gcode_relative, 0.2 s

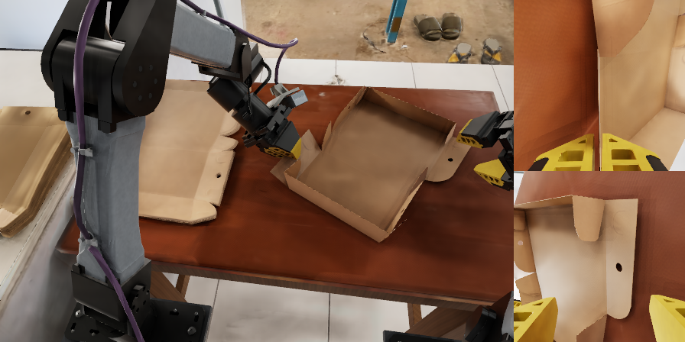R 329 -276 56, 48 50 -72, -37 -63 -68, 59. L 324 27 28, -24 -71 -66, -33 -58 74, 1. Camera -84 -4 542, 57 15 -81, 15 -99 -8

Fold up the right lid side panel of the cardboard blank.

T1 G91 G1 X2.7 Y2.6 Z-3.6 A0.4 B0.5 C0.6 S60.4
T2 G91 G1 X0.0 Y0.0 Z0.0 A0.0 B0.0 C0.0 S0.0
